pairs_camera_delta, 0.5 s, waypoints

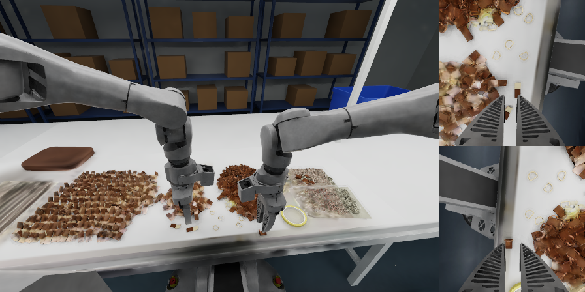R 148 266 601, 1 86 52, -20 -50 84, 30. L -109 249 616, 0 86 51, 23 49 -84, 23. Base. Camera 577, 0 -86 -51

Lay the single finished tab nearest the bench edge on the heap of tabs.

R: position x=-3 y=+19 z=+5 rotation rx=-0.3 ry=-0.3 rz=-0.1 grip=-4 | L: position x=+2 y=-2 z=+0 rotation rx=+0.2 ry=+0.1 rz=-0.1 grip=-1 | base forward=+0 left=+0 turn_left=+0.0
